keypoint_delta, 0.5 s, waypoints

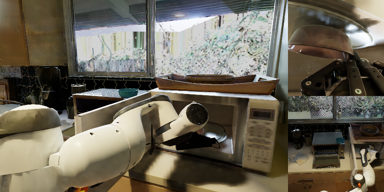R 180 313 796, 6 49 87, -99 11 1, 5. Camera 426, 0 18 98, 100 1 0

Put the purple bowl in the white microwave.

R499500500519498500482502501
